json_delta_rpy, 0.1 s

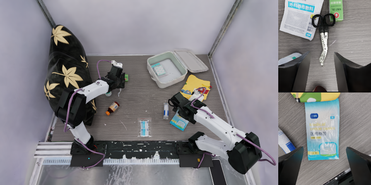R 178 -266 100, 46 -36 -81, -61 -79 0, 86. L 406 149 91, 70 -2 -71, -6 -100 -3, 47. Camera -178 -10 947, 51 2 -86, 0 -100 -2

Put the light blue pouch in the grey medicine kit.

{"right": {"position": {"x": 0.9, "y": 0.1, "z": -2.1}, "rotation": {"roll": 0.4, "pitch": -0.7, "yaw": 0.1}}, "left": {"position": {"x": 0.1, "y": -0.5, "z": -3.2}, "rotation": {"roll": 0.1, "pitch": 0.5, "yaw": 0.0}, "grip": 0.51}}
